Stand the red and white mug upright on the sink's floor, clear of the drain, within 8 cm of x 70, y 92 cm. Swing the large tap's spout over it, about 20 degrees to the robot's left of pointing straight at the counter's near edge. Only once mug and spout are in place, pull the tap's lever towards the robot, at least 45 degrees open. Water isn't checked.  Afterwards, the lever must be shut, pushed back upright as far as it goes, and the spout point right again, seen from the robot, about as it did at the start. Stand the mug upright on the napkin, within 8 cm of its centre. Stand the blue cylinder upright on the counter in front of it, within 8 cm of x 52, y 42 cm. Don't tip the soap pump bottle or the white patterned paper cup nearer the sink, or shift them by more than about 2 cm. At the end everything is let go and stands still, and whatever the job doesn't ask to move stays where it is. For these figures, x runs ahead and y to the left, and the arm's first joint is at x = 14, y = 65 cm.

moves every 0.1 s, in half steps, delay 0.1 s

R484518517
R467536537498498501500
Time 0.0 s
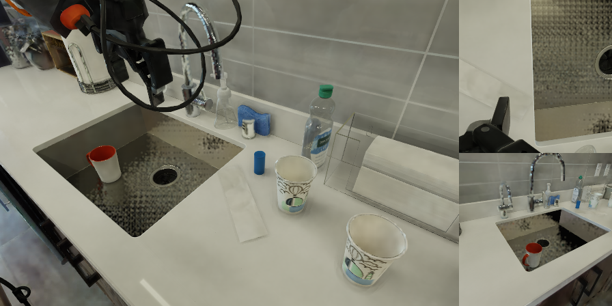C538 R461553354494598518425484564088e371471270

R453552553498496499500
R456546550
R453548553500498500493
R453550553500500500493
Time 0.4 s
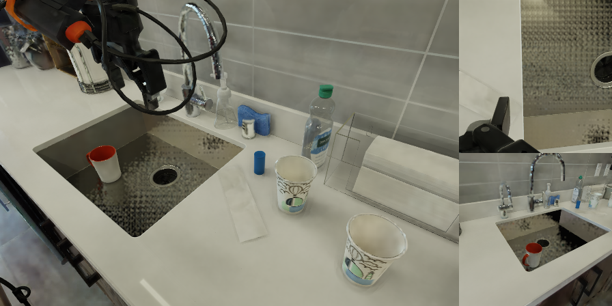C538 R455559361493599515422486561087e372470272

R448554559500500500495
R456546548
R454548551502500499500
R453548553502500499500
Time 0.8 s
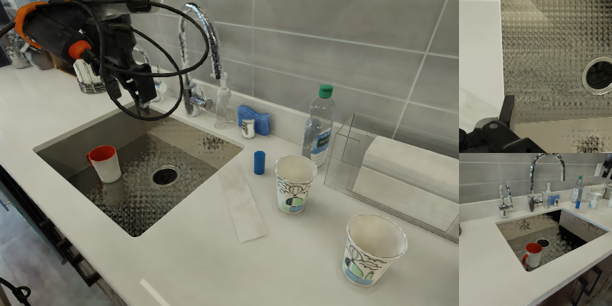C538 R449566368493599513421486560082e373470275

R448554559502498499500
R456544548
R454548551500500500493
R453550553500500500493
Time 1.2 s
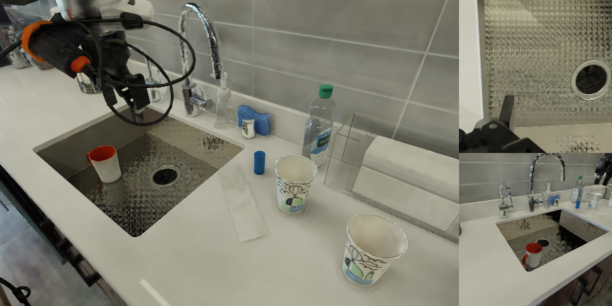C538 R442573375493599513420487558080e375469278

R448554559500500500494
R456546548
R454548549500500500500
R452550551
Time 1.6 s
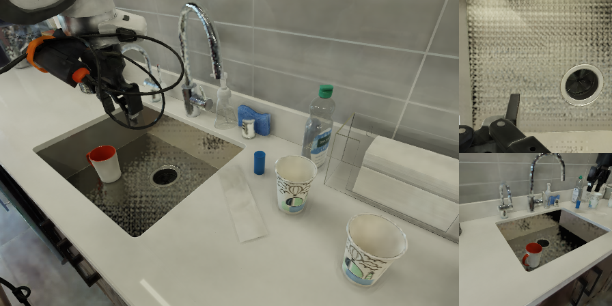C538 R436580382493599511419488557074e377469284

R448554557500500500500
R455546546
R454548549500500500493
R453548553500500500493
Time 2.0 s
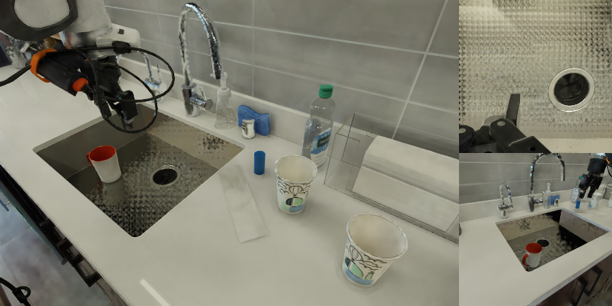C538 R429588389494599510418489555073e380469290

R449552561500500500495
R457542552
R458544556499500502500
R457546560499500502500
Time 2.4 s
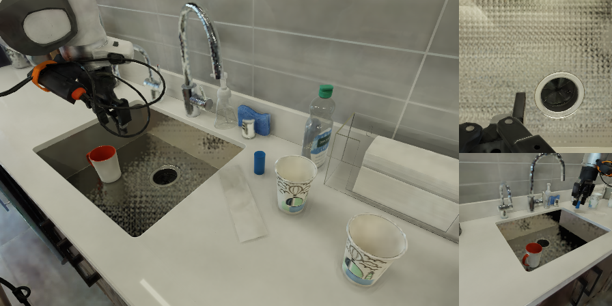C538 R422595395494599509417490554067e382470297

R452552566498498501500
R460544557
R458546558500498500493
R459548560499498498493
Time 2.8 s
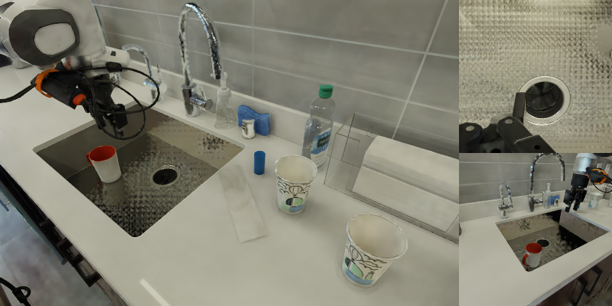C538 R415602403493599508416490553066e385472305

R454552563498498499495
R463544552
R462546557
R461550559499498498500
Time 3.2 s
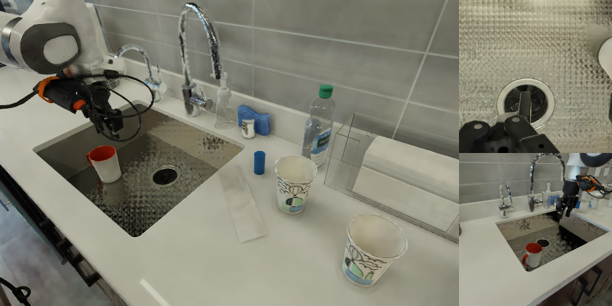C538 R409609410493599507415490551060e387475313

R454554565499498496500
R462544555
R460548557498498499493
R459550560498498499493
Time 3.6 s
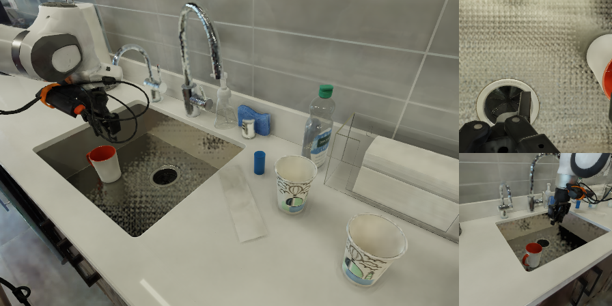C538 R403616417493600506414491550059e388479321

R456552563498498499495
R462546555
R465542552
R472536546499498498500
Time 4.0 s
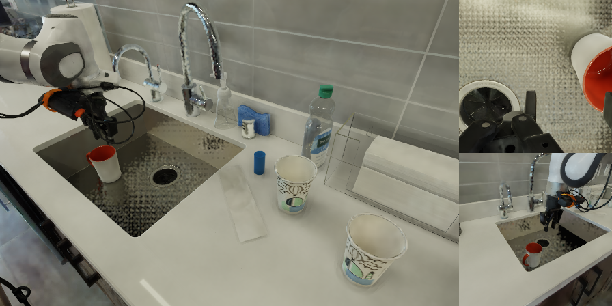C538 R396623424493600504413492548054e389484329

R476530540
R479526537
R482522532
R485518527
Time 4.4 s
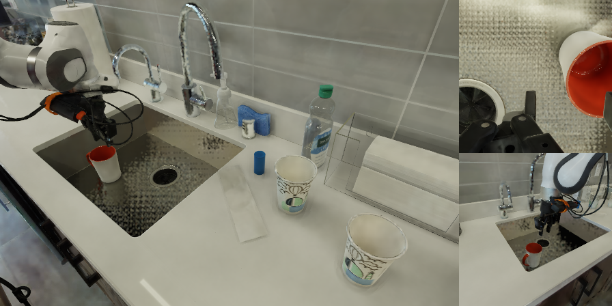C538 R393627428493600503412492547054e389487334

R488516522
R489514520
R489512520499500498500
R489512520
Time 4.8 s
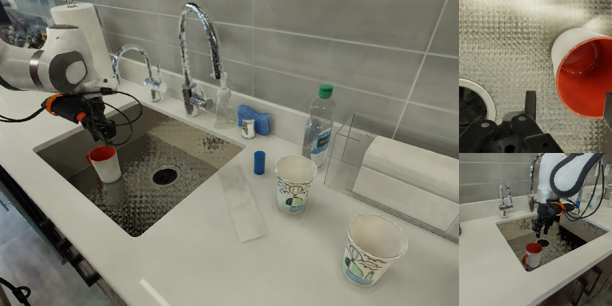C538 R391629431493600503412492547054e389489337

R492510517
R495508510
R498504507
R499502504
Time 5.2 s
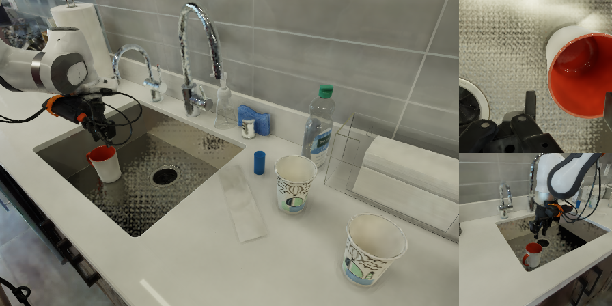C538 R390630432493600503412492547054e389491338

hold
R501530504
R503560503
R505560503
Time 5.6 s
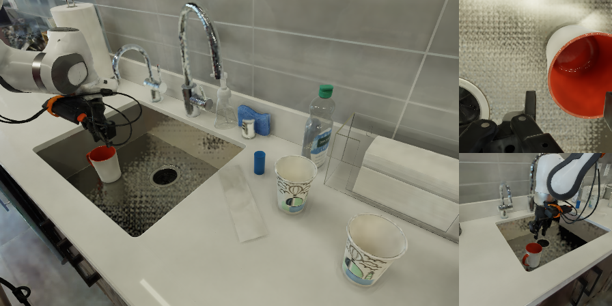C538 R390632432493600503412493547054e389492340

R507574504
R509580508
R509572508
R507562509
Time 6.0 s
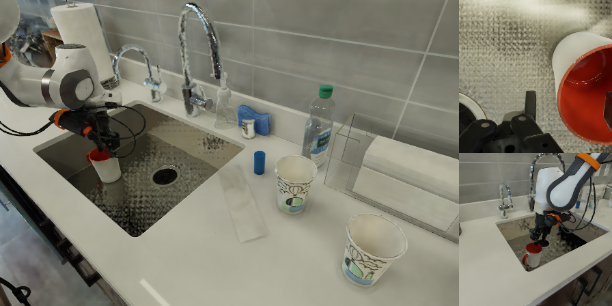C538 R390643432493600502412493547054e390497345

R505550509501500498495
R505540509501500498495
R504526507501500498483
R504514507501500498487
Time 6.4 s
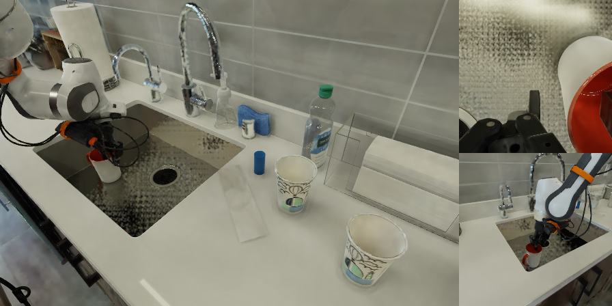C538 R390650432493600502412493547046e391502348

R504506505501500498490
R506500505
R505500503
R505500503
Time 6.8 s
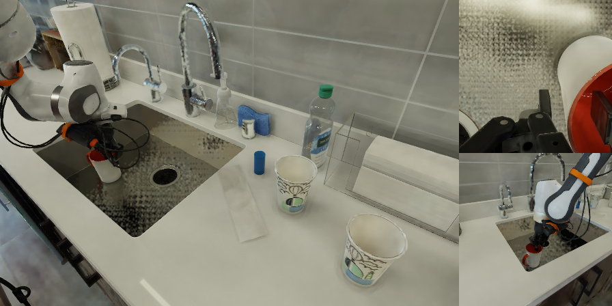C538 R391651433493600502412493547035e391503349

hold
hold
hold
hold
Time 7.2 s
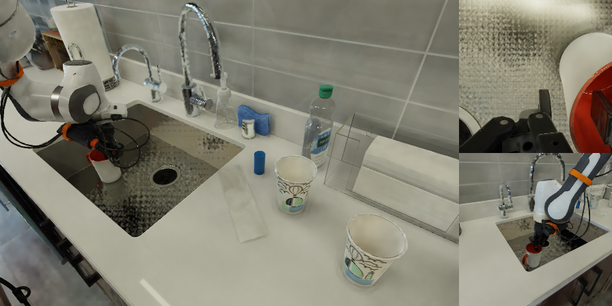C538 R391651433494600503412494547035e391503349

hold
R499500498501500502465
R499500498501500502465
R499500498501500502467
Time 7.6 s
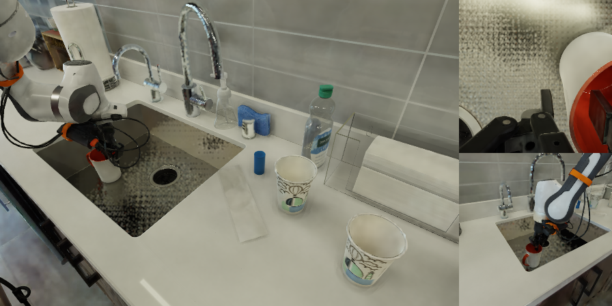C538 R391651433494600503412494547024e391503349

R499500498501500502477
R499500498501500502486
R499500498500500500493
R501500496500500500493
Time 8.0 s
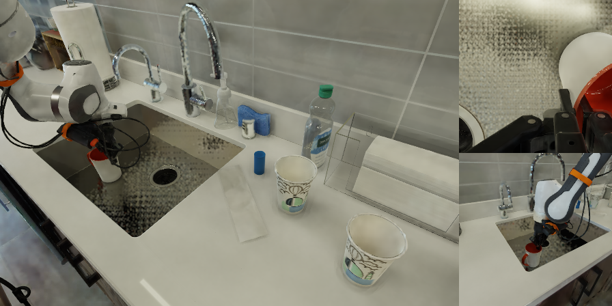C538 R391651433494600503412494547007e390503349

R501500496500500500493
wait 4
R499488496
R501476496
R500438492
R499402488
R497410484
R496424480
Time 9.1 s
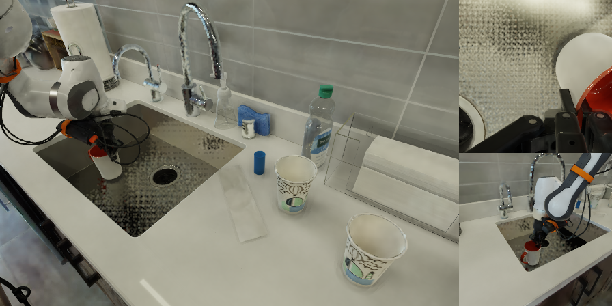C538 R392645435495600505412493547006e390500347

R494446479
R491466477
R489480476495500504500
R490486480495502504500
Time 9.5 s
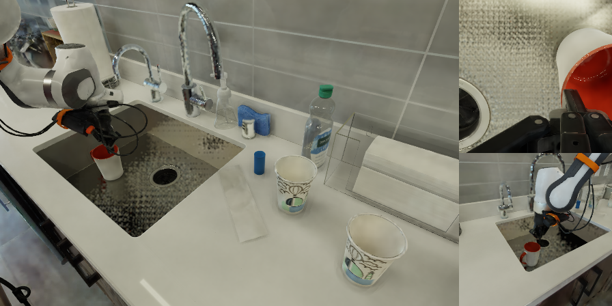C538 R392640434495600504412494547000e389496344

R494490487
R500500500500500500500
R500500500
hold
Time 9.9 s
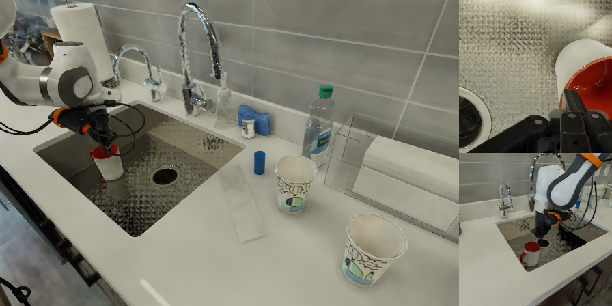C538 R391639432495600503412494547000e389495343

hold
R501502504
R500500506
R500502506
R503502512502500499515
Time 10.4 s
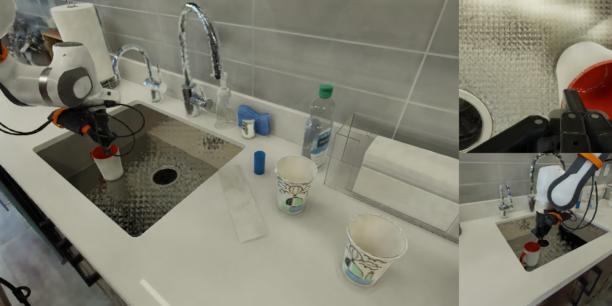C538 R391639431495600503412494547000e389495343

R505502517502500499515
R507504523502500499528
R508504527502500501519
R511508530501500502530
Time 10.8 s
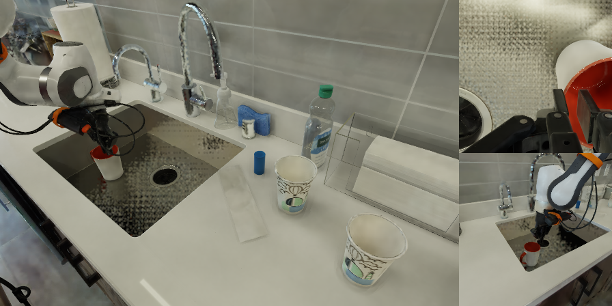C538 R391638432495600503412494547021e389495343

R511514530501500502525
R510538526501500502517
R506562521499498502508
R504574520
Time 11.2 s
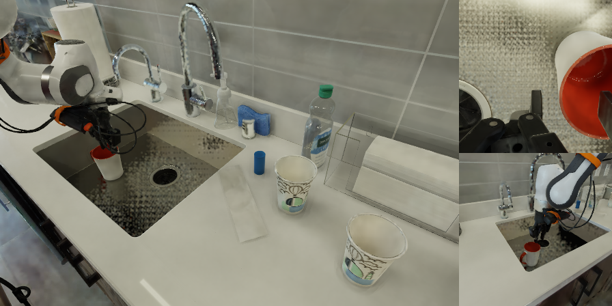C538 R392639433494600504412493548046e390496344

R504576522
R507568525
R507562525
R509546524504498499490
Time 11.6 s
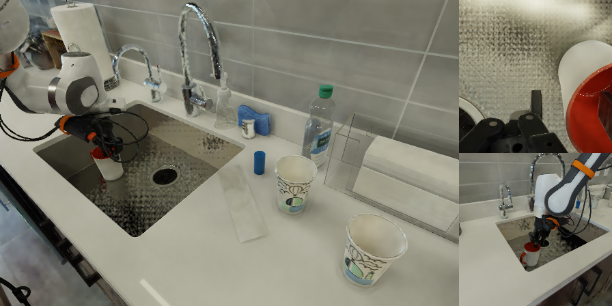C538 R391647433493600502413493548046e391500347

R509534524504496499490
R510524522503496497492
R510518520
R510518520
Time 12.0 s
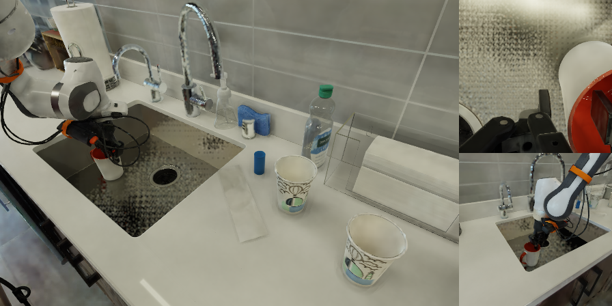C538 R391649434493600503413493548036e391503349

R509518518
R509518516
R507516510
R504510507
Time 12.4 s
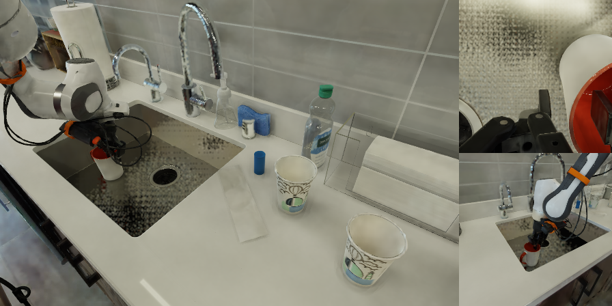C538 R392651436494600504412493547036e391504350

R503504503
R500498500500500500464
R501496498500500500464
R501496498500500500467
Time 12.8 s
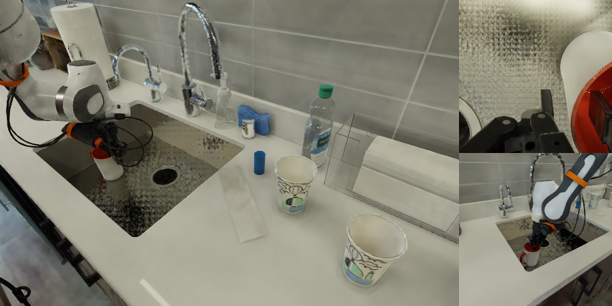C538 R392652436494600504412493547024e391505351

R501496496498500501476
R501496496498500501485
R501498496498502501492
R500500492498502501493
